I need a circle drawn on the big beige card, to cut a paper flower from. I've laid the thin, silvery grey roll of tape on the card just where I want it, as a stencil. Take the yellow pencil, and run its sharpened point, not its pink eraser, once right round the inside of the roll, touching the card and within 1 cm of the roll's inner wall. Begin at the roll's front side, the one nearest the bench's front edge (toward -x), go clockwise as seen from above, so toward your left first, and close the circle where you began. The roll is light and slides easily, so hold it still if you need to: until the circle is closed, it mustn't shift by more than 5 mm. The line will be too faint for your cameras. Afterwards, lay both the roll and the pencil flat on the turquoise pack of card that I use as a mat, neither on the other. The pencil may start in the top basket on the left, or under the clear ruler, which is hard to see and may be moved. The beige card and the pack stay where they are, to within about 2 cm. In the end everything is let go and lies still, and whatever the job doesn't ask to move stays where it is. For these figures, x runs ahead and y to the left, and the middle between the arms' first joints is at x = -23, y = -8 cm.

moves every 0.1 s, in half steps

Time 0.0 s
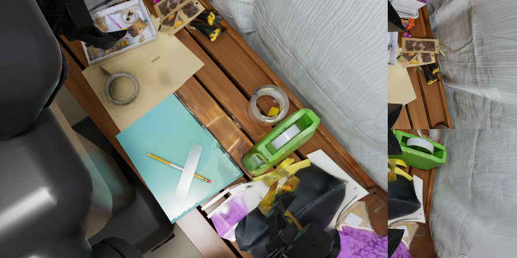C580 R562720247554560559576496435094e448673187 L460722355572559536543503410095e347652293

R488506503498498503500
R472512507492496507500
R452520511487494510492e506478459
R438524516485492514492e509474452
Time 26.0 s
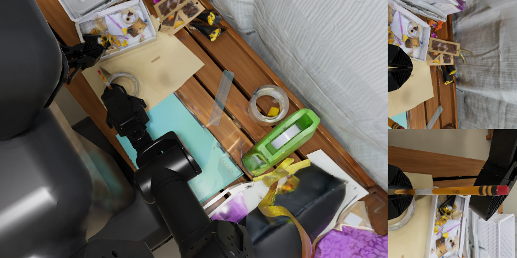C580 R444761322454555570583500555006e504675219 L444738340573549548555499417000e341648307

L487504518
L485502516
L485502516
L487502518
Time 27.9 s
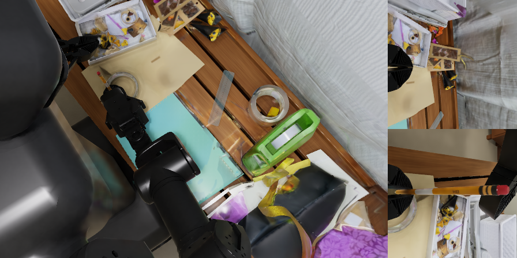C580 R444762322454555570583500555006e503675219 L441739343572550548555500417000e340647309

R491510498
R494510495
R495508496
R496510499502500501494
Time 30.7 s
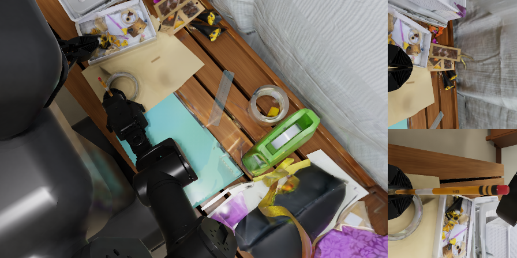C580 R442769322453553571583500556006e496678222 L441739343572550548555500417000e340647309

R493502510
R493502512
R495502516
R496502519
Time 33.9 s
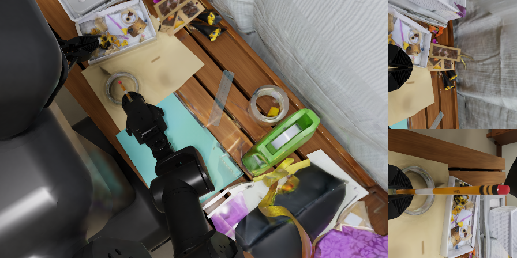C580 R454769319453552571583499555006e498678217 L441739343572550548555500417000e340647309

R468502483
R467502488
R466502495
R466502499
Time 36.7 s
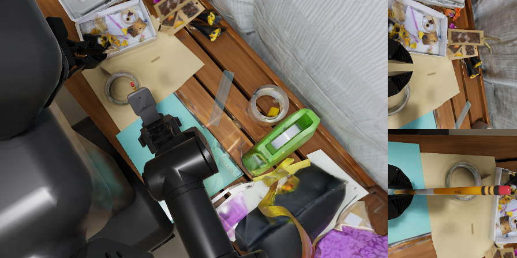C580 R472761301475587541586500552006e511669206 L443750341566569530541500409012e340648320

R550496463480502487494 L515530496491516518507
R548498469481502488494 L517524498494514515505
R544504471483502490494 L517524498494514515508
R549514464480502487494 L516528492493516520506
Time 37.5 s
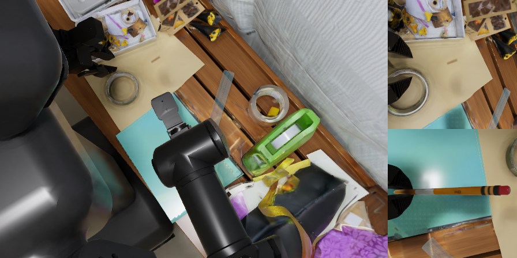C580 R492766285492599515587500549006e516666211 L446762339550586512523500403028e349656332

R524512481489500494494 L514512495498510509500
R518510483491500496494 L508512496497508508500
R517508488492500497494 L504510498498506506500
R514506491494500495494 L502508497498504506500
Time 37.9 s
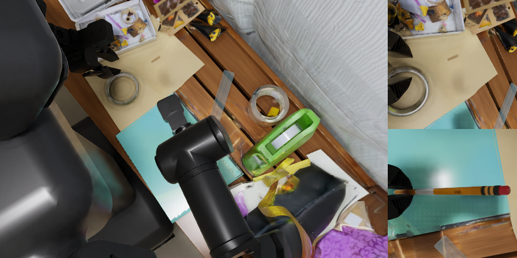C580 R496767282495599509587500549006e517666213 L448764338546588509519500402029e352659335

R513506492495500496494 L501508496498504506500
R508504496497500498494 L504506498
R509504494497500498494 L502506497499504504500
R509504494496500499494 L501506496498504506500
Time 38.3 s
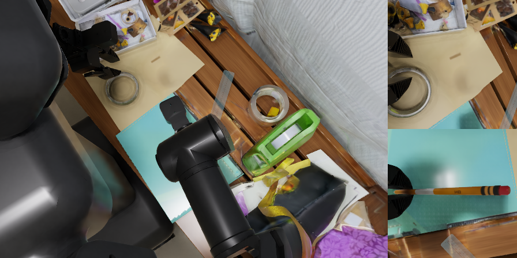C580 R498769280497600505588500548006e517665214 L448766338543590507516500401029e354660336

R509504494496500499494 L504504495
R506502499 L502502497
L499502494
L501500496
L501500496
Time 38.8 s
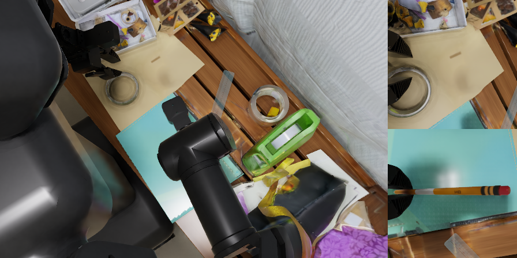C580 R500769279498600504588500548006e517665215 L448766338542590507516500401029e355661336

hold
hold
R499514502 L502508497
R499526502 L505518496
R498530499 L502528497
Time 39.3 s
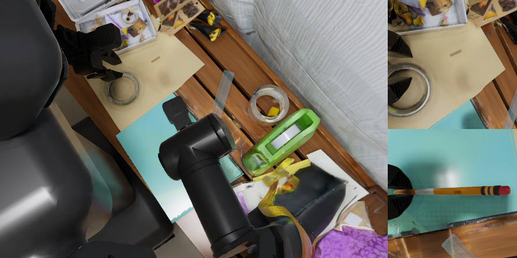C580 R500772280498600504588500548006e517666216 L449769337542590506515500401029e356662336

R496528499 L501532498
R496524502 L500532500
R496524499 L500528500
R497520498 L499522502502500501495
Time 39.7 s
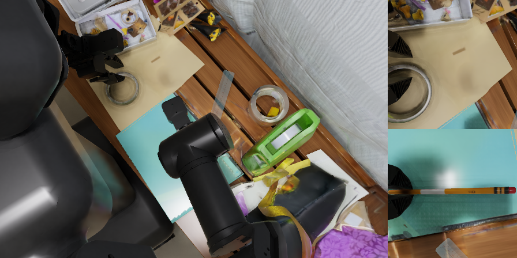C580 R499776281497600504588500548006e515667218 L449774337542591506515500401028e358665334

R498516496 L499518502502500501495
R499512494 L502510501500500500494
R499512494 L500506500
R499508492498500499517 L499504502500500500476
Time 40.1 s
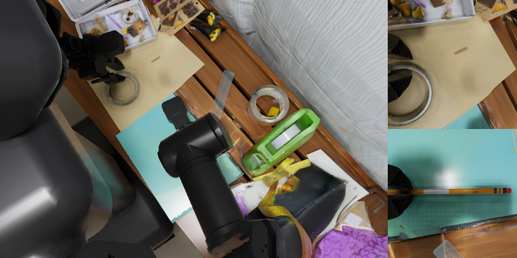C580 R499778282497600504588500548007e514668219 L449776337542591507515500401019e359666334

R499506492498500499517 L499502502500500500477
R499504494498500499513 L500502500500500500486
R501502498500500500505 L500500500500500500493
L500500500500500500492
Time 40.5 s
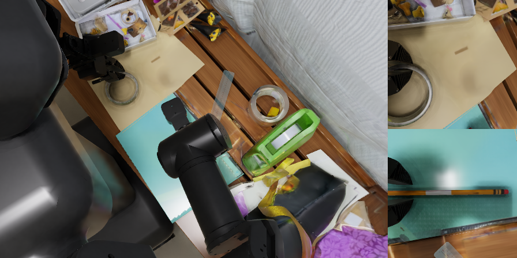C580 R498779281498600504588500548020e514668219 L449776337542591506515500401008e359666334

L499500502500500500492
hold
R500486497 L500490500
R500472497 L499480502
R499440504 L499464504
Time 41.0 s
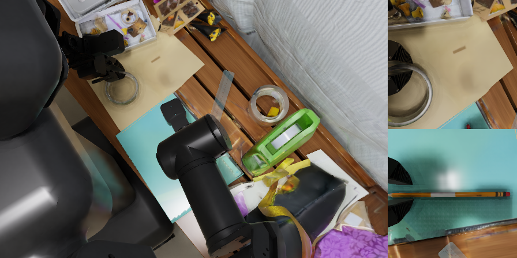C580 R498775279498600503588501548021e515667217 L449774337542591506515500401008e358665334

R501414508 L498452503
R502442511 L500468503
R500480510 L499490502
L496500502
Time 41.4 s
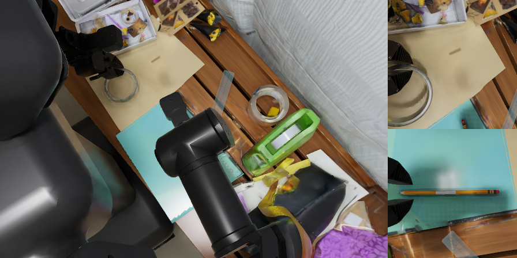C580 R499766281498600504587500548021e518665216 L449769337542591506515500401008e356663335

L496500502
L498498503
L498498503
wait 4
R503490492 L507500490500504500492
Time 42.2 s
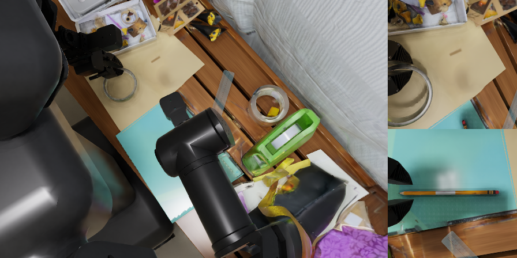C580 R499765280498600504588500548021e518664215 L449769337542591506515500401008e356663335

R508480483504500501500 L516502479500506500492
R514464471508500503513 L532502461500512500492
R516452462511500506513 L541502446498516499492
R514460471509500504510 L538500453500512497492
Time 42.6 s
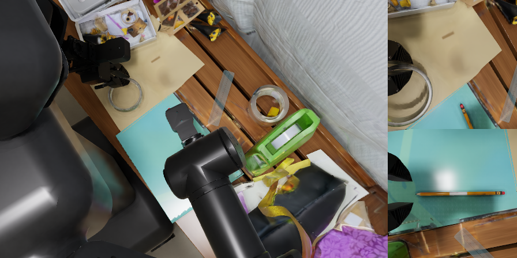C580 R502758274495600509588500548031e522659204 L454769329542591503507500400008e360666335

R514458471508500503514 L538500453498512499492
R515450466511500506511 L540502447500516500492
R518454466509500504508 L543500450500514497492
R516454465509500504513 L541502446498514499492
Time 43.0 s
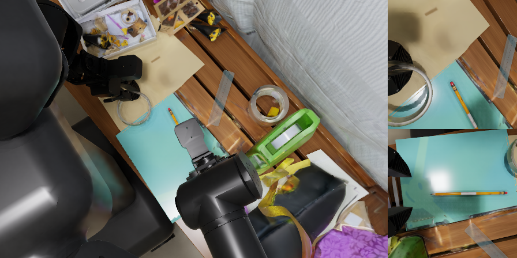C580 R505749267492599515588500548044e524649191 L461770320542591499497500400008e366671334

R516448462511500506511 L543502442500518500492
R519458464508500503507 L541500448498516499492
R512468477506500502507 L540502450498514499492
R509472482506500502505 L542506444500516500492
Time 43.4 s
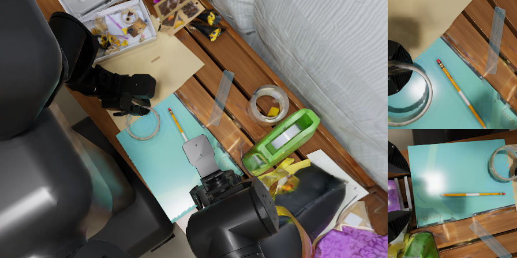C580 R508740260489597520588500548055e524639180 L469770310541591494486500401008e373675333

R507482488 L534502455498512499492
R502494497 L523508472498506499492
L517518480500504500492
L517522478
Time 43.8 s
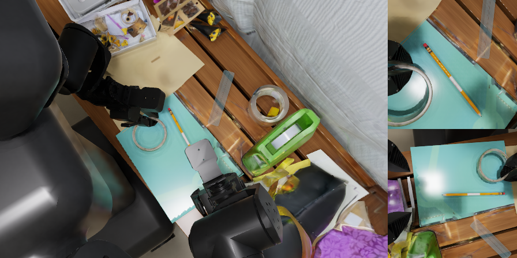C580 R509739259489597521588500548057e524637178 L473773304541591492481500402008e379678331

L514524485
L507518490
L506510492
L505504494500502500516
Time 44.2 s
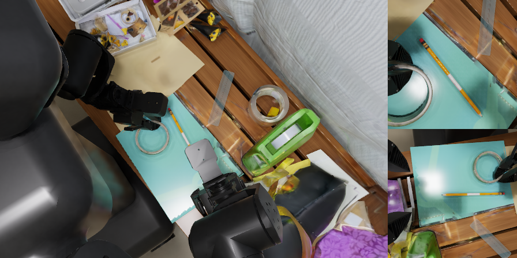C580 R509739259489597521588500548057e524637178 L474776303541591492481500402009e381679330

L504502495500502500516
L502500497500500500514
L502500497500500500506
hold
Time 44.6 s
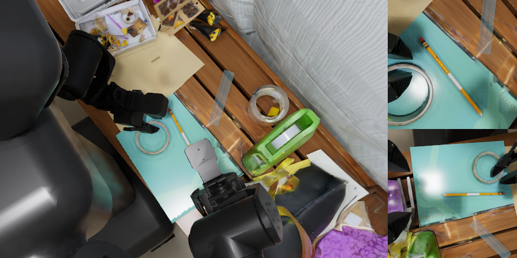C580 R508739259489597521588500548057e524637178 L474776302541591492481500402023e381679330

hold
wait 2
L501486498
L500472500
L496448505500500497507
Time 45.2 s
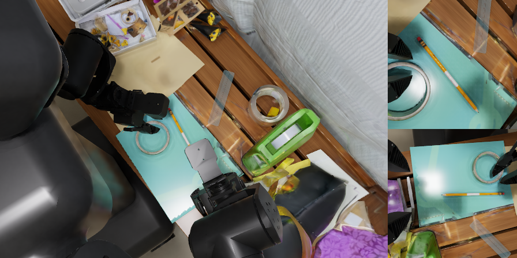C580 R508739259489597521588500548057e524637178 L474772302541591492480500402024e380679330

L490436510501500498507
L492446507500500500505
L489446512498500499516
L480442523500498500515
